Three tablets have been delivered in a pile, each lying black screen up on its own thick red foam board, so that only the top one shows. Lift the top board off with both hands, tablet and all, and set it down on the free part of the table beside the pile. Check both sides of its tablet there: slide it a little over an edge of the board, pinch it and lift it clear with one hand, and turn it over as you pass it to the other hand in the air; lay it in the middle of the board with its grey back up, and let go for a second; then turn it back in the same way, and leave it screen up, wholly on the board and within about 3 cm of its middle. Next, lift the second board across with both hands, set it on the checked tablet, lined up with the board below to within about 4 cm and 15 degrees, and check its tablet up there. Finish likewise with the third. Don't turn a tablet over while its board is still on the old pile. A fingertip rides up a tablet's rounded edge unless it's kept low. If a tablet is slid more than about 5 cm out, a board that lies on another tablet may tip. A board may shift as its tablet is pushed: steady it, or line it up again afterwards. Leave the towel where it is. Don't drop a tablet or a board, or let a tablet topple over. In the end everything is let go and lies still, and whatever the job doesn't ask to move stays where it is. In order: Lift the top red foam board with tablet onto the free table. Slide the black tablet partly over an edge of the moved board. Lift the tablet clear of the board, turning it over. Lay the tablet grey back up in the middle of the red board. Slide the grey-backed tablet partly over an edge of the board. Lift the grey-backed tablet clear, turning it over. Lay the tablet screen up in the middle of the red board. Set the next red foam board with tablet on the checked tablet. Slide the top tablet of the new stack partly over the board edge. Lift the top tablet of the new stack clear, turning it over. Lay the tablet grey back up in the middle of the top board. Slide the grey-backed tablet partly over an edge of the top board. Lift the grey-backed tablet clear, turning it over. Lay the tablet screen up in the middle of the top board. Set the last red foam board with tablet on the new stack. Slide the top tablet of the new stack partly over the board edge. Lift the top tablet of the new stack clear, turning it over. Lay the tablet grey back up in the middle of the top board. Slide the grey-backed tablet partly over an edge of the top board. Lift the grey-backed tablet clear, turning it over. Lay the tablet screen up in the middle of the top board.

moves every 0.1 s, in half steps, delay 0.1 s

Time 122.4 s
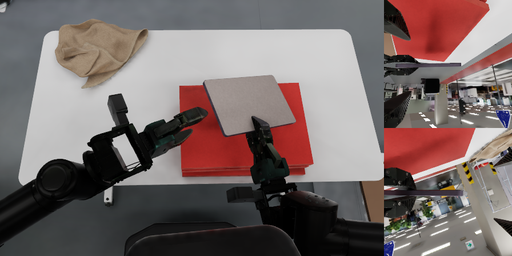C571 R546668315482508598535407514010e626625230 L516656309581537546534407513096e393635229

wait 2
L510504506500502500460
L521510512500502500460
L540520526498504500460
L557528535498506500460
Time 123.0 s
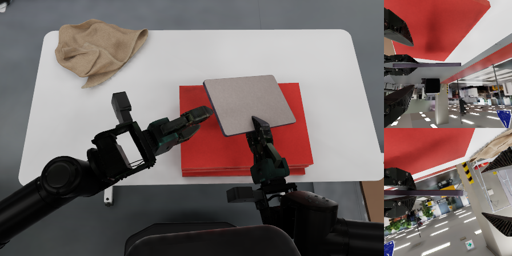C571 R546668315482508598535407514010e626625230 L519657311581537545535407513070e396637231

L553524536500506500460
L543522528498506500460
L524514517498502500460
L510506508500500500474
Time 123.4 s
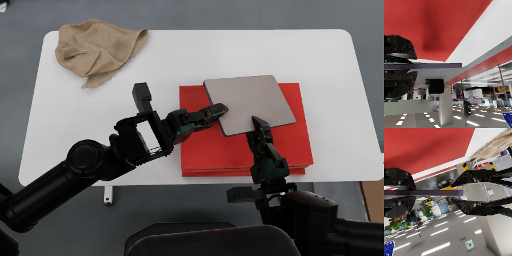C571 R546668315482508598535407514010e626625230 L528662317583537542535407513019e404642238

L502504502500500500488
L500504502500500502491
L500504502500500502491
L500504500500500500491
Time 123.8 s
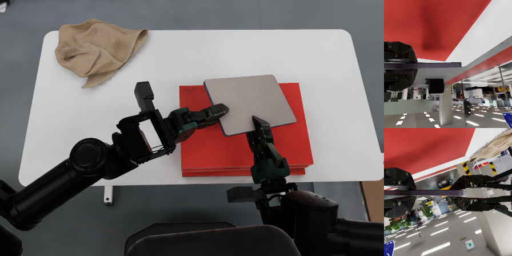C571 R546668315482508598535407513010e626625230 L529662317583537542535407513010e405642239

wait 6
R498502498500500500529
R498502498500500500529
R499502496498500500524
R503508493498500498510 L502496500
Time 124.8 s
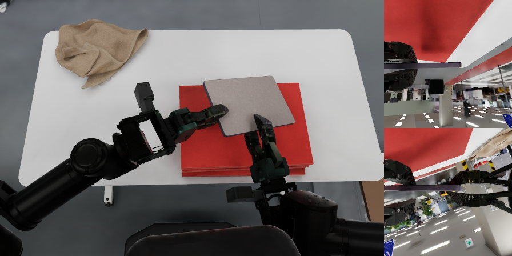C571 R545667315482506598535407512031e626625230 L528663317583538542536408514010e405642239

R508510480 L502492502
R511510467 L502492502
R514510444496500499500 L500494502
R516510431494500501500 L500496502502502500491
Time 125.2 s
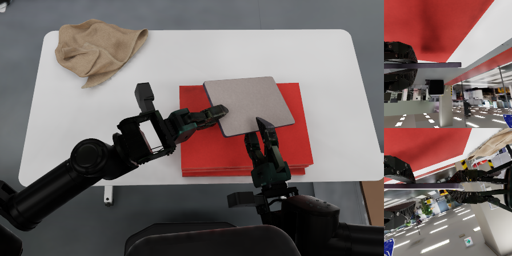C571 R546666311482505598536407511037e627624228 L528663317583538541535407514010e405642239

R515514429491502514500 L498512500502512498491
R514518433488504527500 L496526501503518493491
R516526443485506542500 L489550506503526493491
R518528451481508555500 L489562505502534491491
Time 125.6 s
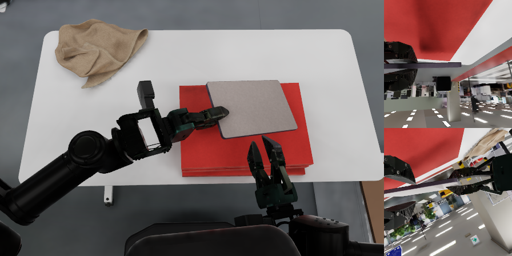C571 R548666299482506598551415515037e630620222 L529666316588533533533406508010e406641242

R523532456480510558500 L490558510503526493491
R521530456482510557500 L492548512501518494491
R519532455480508558500 L499536504499512496491
R518536453480508558500e503498469 L501528504
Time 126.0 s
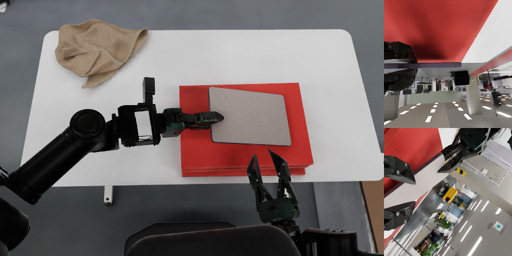C571 R550668291484510598584449518037e632616218 L527677317594528517529404501010e409639249

R519534455481508553500e499506469 L500516502
R517534455481508553500 L501512496
R511526467486506538500 L501508496
R507524474489504523500 L501508496
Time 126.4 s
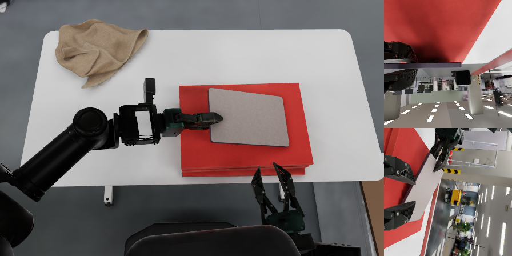C571 R553672283485514598598488517037e632616214 L527680317595528516528404500010e411639251

R503516485494502510500 L501506496
R502514491 L501506496
R501510494 L501506496
R501510494 L501506496
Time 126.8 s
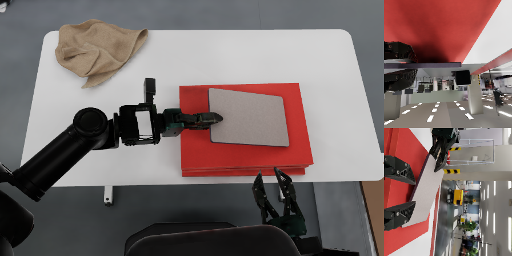C571 R553673282485515598599496516037e632618213 L527680317595528516528404500010e411639251

R501510494 L501506496
R501508496 L501506496
R502504498 L502504498
L502504498
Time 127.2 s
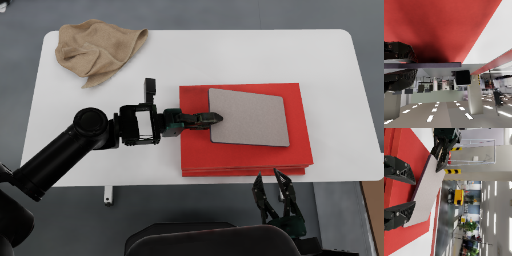C571 R553674281485516598599495516037e631618213 L527680317595528516528404500010e411639251

L500504498
L500504498
R500504500497500507500 L502506498501500506540
R500506500497502513500 L503510497500500510540
R500510500493504526500 L510508500499500516540
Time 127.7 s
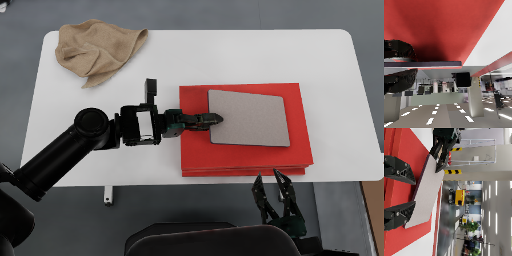C571 R553675281485517597599498516037e631618212 L527681317594531516531405501024e411639251

R498514500491504535500 L511512504499500525540
R498518500490506539500 L515508505502500528540
R498518498491506541500 L515510505502500530539
R496518499489506543500 L513508503502500528526
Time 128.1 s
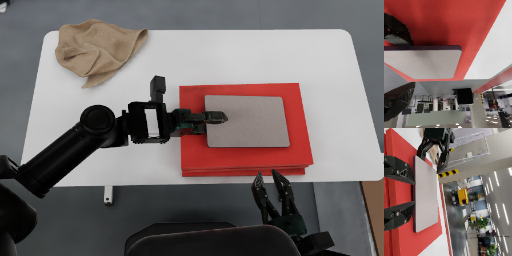C571 R553677281483519597596524512037e629622212 L530686316586548515548412502075e413638253

R498520498489506543500 L510506506502500526514
R498518498489506543500 L495504505501500516505
R498518498489506541500 L485500505500500508500
R496516499491506541500e484524485 L473496506
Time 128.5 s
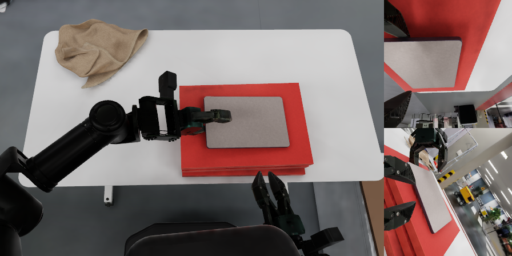C571 R553681281481522596584554505037e626627210 L531688316579560514561420501095e415637256

R496516501491506543500e485522487 L467492507
R500518498489508543500 L467478509504500501500
R495516497489508543500 L474462512506502501500
R492510500489506543500 L494468522517514504500
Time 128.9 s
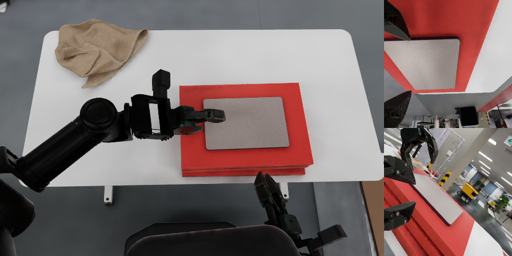C571 R553686281479523595564577496037e624631209 L526685316578561514561421500095e413635257

R492510500489506543500e503496497 L511482532528526508500
R494508501489506543500e509486484 L536496543539536510500
R500510502489508543500 L549506549546542513500e572472566
R501508506491508543500 L556510549546544515500e580466565
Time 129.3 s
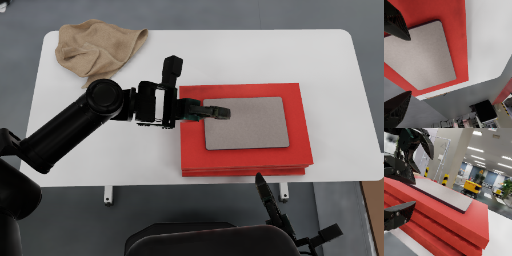C571 R551690280475524594537592487037e624630209 L531683321578562510561428468095e418630265

R499508506491508543500 L558508549546544513500
R500504510493506532500 L555510547546544513500
R501504514495504524500 L555512545546544513500
R498504519499502513500 L551518536544540513500
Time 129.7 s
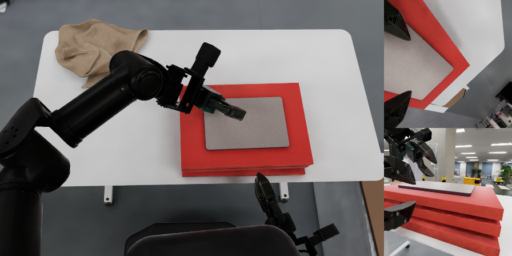C571 R550692281473523593510597479037e626627208 L543685329575566505549449429095e434623276

R497504523 L547524527541538511500
R495504524 L539532510535534509500
R493502524 L531538501531528510500
R496502517 L520530498520518506500
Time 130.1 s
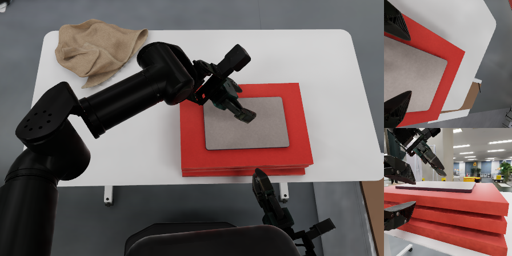C571 R549694284472523593507597478037e626628208 L553692332571570504527478406095e446618280

R497500513 L514518499513512503500
R500500508 L504508507507504503500
R499498506 L501502506
R499498506e498502492 L498498509
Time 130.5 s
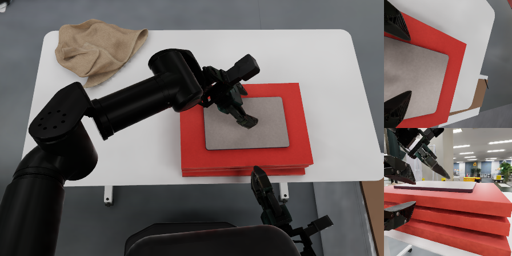C571 R549694285472523593507597478037e626628209 L555694331570571503522482404095e449618280

R499498506 L497498507
R502498502 L497498507
L497498507
L499498504
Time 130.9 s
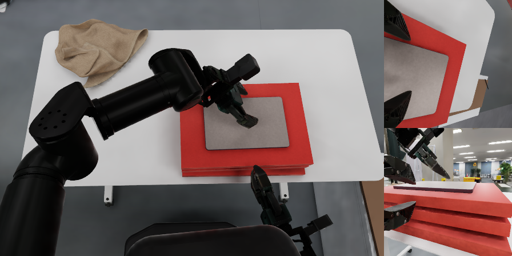C571 R549694286472522593506597478037e625629208 L555694332570571503522483404095e449618280

hold
hold
hold
hold
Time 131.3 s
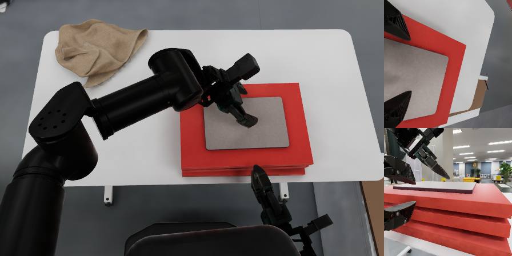C571 R549694286472522594506597479037e625629208 L555694332570571504522483404095e449618280

hold
L500512502500498498500
L501528504502496498500
L500532480
L500520455
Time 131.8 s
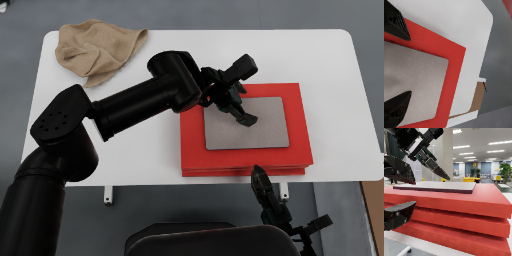C571 R549694286473522594506597479037e625629208 L555697332571570507525484404095e447620279

L504510444
L504510442
L506514435
L505516431494502499500
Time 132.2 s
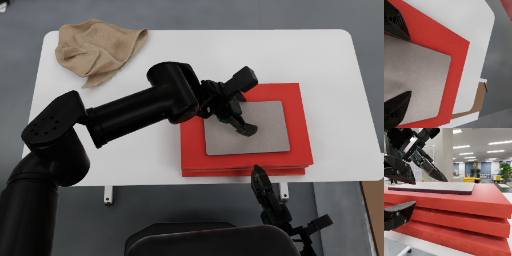C571 R549694286473522594506597479037e625629208 L555697326571570508525486404096e443622278

L505514429494504499500
L505512427494504499500
L505516427494504501500
L504514436494504501500
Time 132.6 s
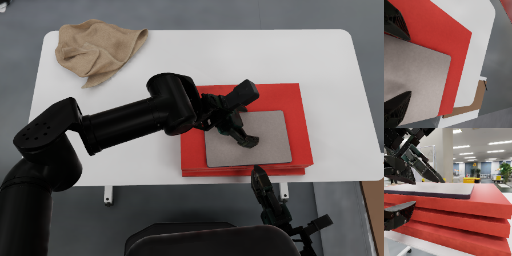C571 R549694286473522594506597479037e625629208 L556697318571570509526486404096e439624276

L504510442494504501500
L502510454492504502500
L501512459494504499500
L502512461494504499500e495518489
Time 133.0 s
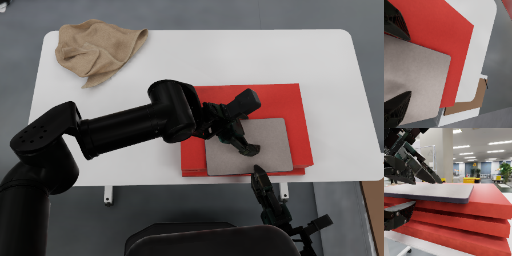C571 R549694286472522594506597479037e625629208 L556697312571570508525485404096e437626275

L503516458494504501500
L503514458494502501500
L502514454494504501500
L502512452494504501500
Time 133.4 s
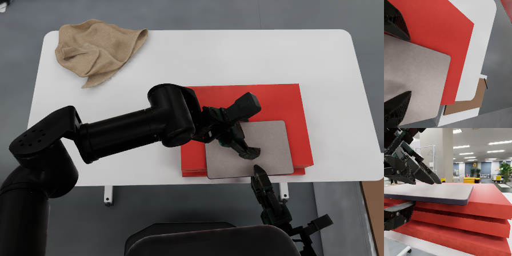C571 R549694286473522594506597479037e625629208 L556697310571570509526486404096e436628274

L502510461494504501500
L501510469494504501500
L501510475494504501500
L501508475494504501500
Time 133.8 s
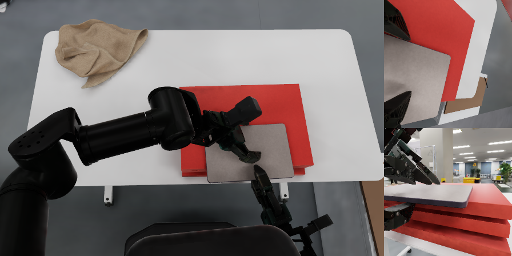C571 R549694286473522594506597479037e625629208 L556697308571570509526486404096e436628273

L501506475494504501500
L500500500500500500500
L500500500
hold
L499502496
L499502496
L501502496
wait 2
R500500500500500502462 L494490501
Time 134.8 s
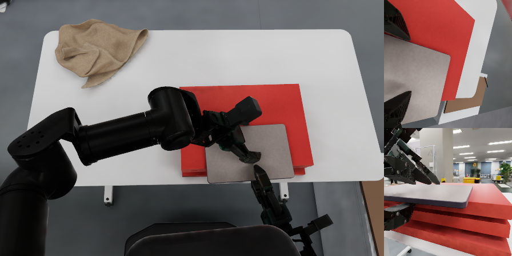C571 R549694286473522594506597479037e625629208 L556697308571570509526486404096e435628273

R500500498500500502462 L487480505
R500498498500500500471 L464456512495496497500
R500504498498502500485 L448436515490492494500
R501496496504502501485 L413434525482478485500
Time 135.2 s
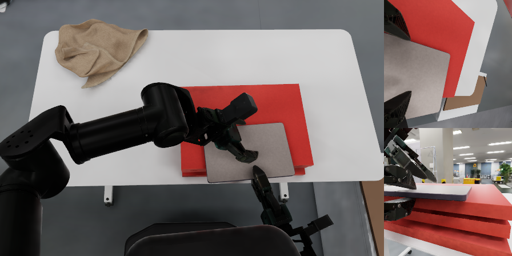C571 R549693286472522594506598479016e625628208 L551692307572569507527482405096e430626272

R501488496509500502485 L396436521475468479500
R501474496515500505486 L374450515469460478500
R501462496524500507488 L377450510466460477500e389506414
R498450502523498493491 L379454510466460477500e402502409
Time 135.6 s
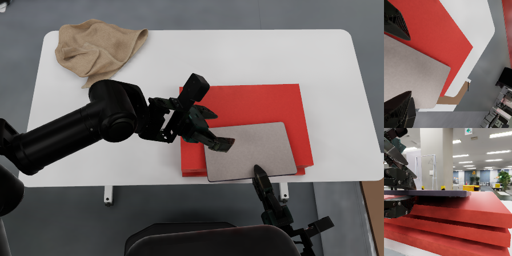C571 R549689286472513595504599488010e625629207 L530680310579560511543459419096e409625263

R495430513524496480491 L385454509466460477500
R494418520521494463491 L415460504471464478500
R493418524513494446491 L441468503473468481500
R493414526512494440491 L474472493474472483500
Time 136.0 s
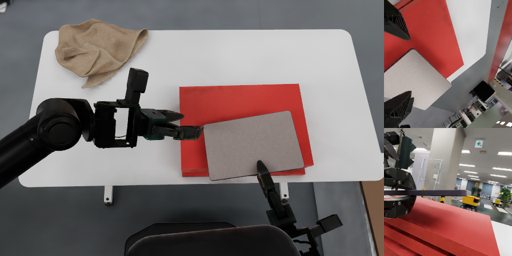C571 R549678288471508595525597500010e626628208 L511670312584550521552435445096e393623247

R494410528512492432491e524458509 L487476495478472484500
R501410533516492421491e532442507 L496474491478476484500
R506412536518492412491e536428515 L494478489476476485500
R509422539521492407491e536422523 L494474493478476484500
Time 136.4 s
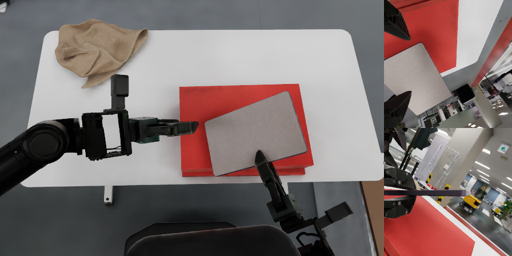C571 R547667292470517594561579505010e629622211 L508664310585544529552421468096e388622239

R509432541524490411491e531424528 L495476489478476484500
R503444542523488425491 L496476491479476486500
R494456536520488430491 L496478491479476486500
R494462538520488430491 L508480492479478486500
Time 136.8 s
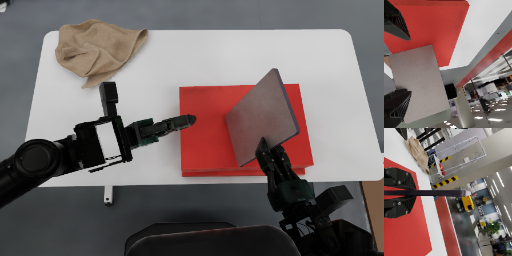C571 R549659299477524594596521518010e635608216 L507658309583539539545411493096e386622233

R492466539520488432491 L519486492481480486500
R494480536522488432491 L534490495483482487500
R492490537524488433491 L542496497485486489500
R491500535524490433491 L536496496490492490500e528544496
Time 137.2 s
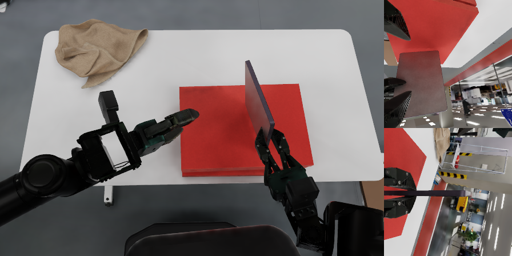C571 R549657305480523595593474525010e635605219 L511657309581538546538408509096e387625231

R489504533525490435491 L524498497492494493500e519532494
R486514530524490440491 L509498502
R486526528524490440491 L504498499
R487536523522492442491
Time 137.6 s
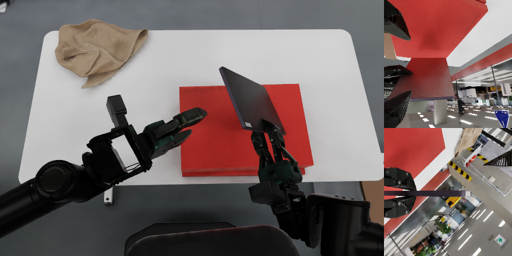C571 R548662311483515597562425522010e631616223 L515656309580537547534407514096e390630231

R486538521521492446491e467564509
R487528515514494462491e475546506
R493522508509498477491
R495508505506498489491
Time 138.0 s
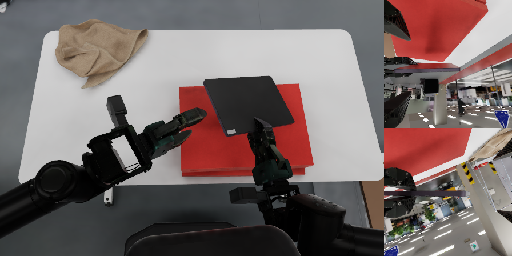C571 R547668314483510598538409516010e627625225 L515656309580537547534407514096e390630231

R497496505
R497492505
R497490505
R497490505
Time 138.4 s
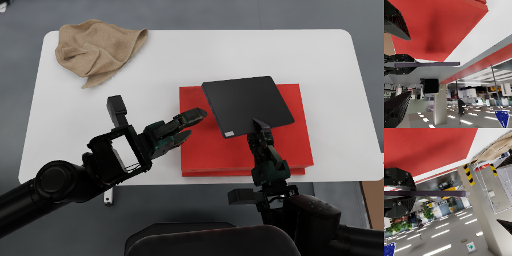C571 R547670314483509598534407515010e626626225 L515656309580537547534407514096e390630231

R499490504
R498494502
R498496502
R498496502
hold
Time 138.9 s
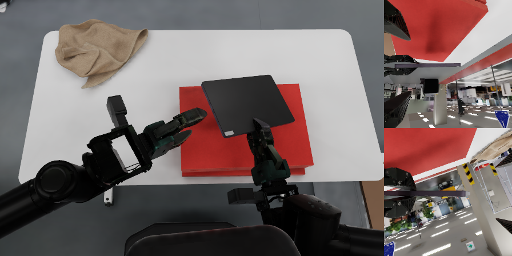C571 R546669314482509598535407515010e626626226 L515656309580537547534407514096e390630231

hold
hold
L511504506500500500460
L523510513500502500460
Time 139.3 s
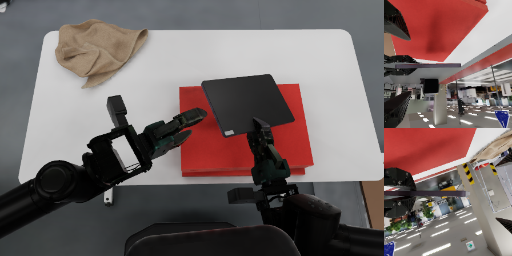C571 R546669314483509598535407514010e626626226 L516656309580537547534407514092e392632232

L541520528498502500460
L553528538498502500460
L554524533500504500460
L546522531500504502460
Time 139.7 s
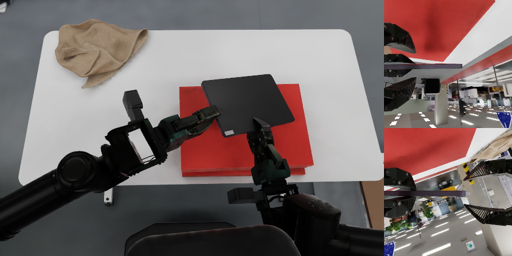C571 R546669314483509598535407514010e626626226 L524661314581537545534407514046e398637236

L525512521500502502460
L510504508500500500474
L498502502500500500488
L498502502500500500491
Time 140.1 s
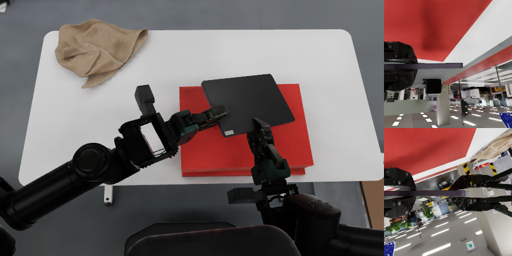C571 R546669315483508598535407514010e626626226 L529662317582537544535407514010e403640240

L498502502500500500491
L498502502500500500491
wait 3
R500500500500500500540
R500500498500500500540
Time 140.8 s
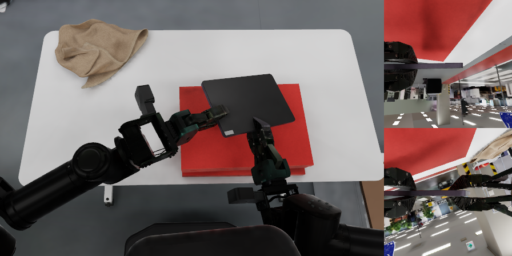C571 R546669315483508598535407514014e626626226 L529663317582537544534407514010e403640240

R501500496498500500540
R503508493496500501540 L502492500
R509512477496500499539 L504490499
R512514461495500497529 L504492499
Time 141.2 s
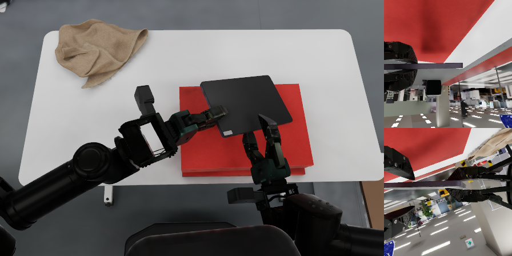C571 R546666314482506598536408512062e626626225 L528664317581538544535408514010e403640240

R515516437495500497516 L502494500
R518516422495502497505 L502498500500502498491
R522528411493500497500 L500514498501514496491
R521536409493500497500 L494532501503522493491
